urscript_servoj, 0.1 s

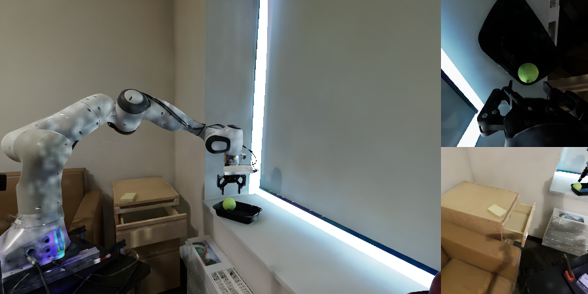R joints -1 59 -43 -75 53 119 -94, 670 -353 135, 15 9 -99, -60 80 -2, 82. Camera -364 -818 519, 88 45 -13, 46 -89 2
servoj([-0.0197, 1.0373, -0.7502, -1.3079, 0.9335, 2.0792, -1.6419])
rq_move(22)

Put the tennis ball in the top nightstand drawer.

servoj([-0.0143, 1.0853, -0.7393, -1.3046, 0.9299, 2.0998, -1.6221])
rq_move(23)
